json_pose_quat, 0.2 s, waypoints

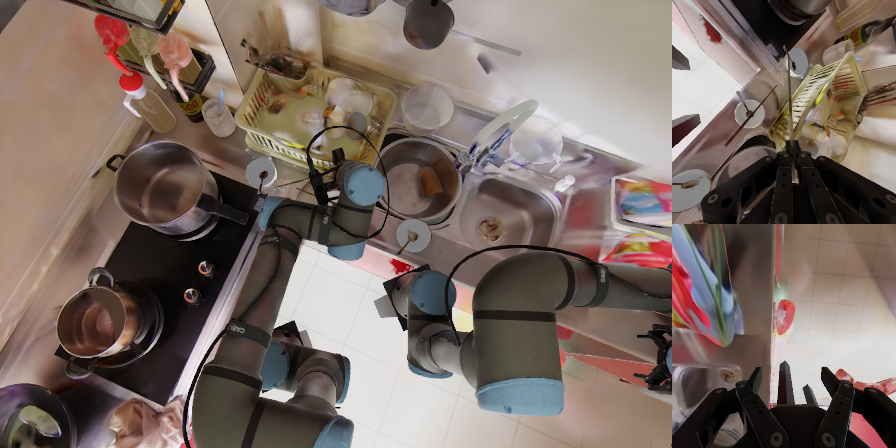R -331 -618 224, 0 4 -100, -76 65 3, 88. L 384 -125 257, 49 -2 -87, 87 -3 49, 7. Camera 27 32 1171, 24 -10 -97, -38 -92 0
{"right": {"position": [-0.331, -0.618, 0.224], "rotation": [0.008, -0.418, 0.908, 0.020], "gripper": 0.088}, "left": {"position": [0.384, -0.125, 0.257], "rotation": [0.185, 0.694, 0.672, 0.177], "gripper": 0.007}}

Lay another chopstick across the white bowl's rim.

{"left": {"position": [0.348, -0.138, 0.188], "rotation": [0.067, 0.807, 0.553, 0.196], "gripper": 0.000}}
